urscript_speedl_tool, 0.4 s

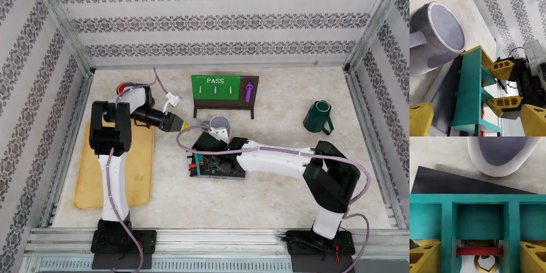R 20 881 442, -8 86 50, 99 0 17, 58. L -89 843 538, 94 24 -23, 9 -85 -51, 73. Camera 963, -3 86 51, 100 3 0

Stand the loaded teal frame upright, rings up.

speedl(in_tool([0.017, 0.046, -0.124, -0.12, -0.04, -0.55]), a=5) # right
rq_move(140) # right
speedl(in_tool([0.000, 0.000, 0.000, 0.00, 0.00, 0.00]), a=5) # left
rq_move(54) # left
